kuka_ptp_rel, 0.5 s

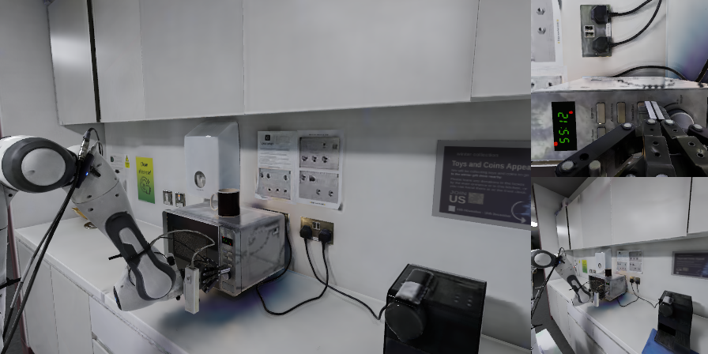R joints -17 7 15 -146 -162 117 82, 624 -72 122, 96 -29 -3, -2 4 -100, 1. Camera -102 -756 579, 81 57 -14, 58 -82 0

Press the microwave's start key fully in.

PTP_REL {A1 -0.14, A2 0.06, A3 0.24, A4 0.01, A5 0.36, A6 -0.05, A7 -0.59}
GRIP(0.0)
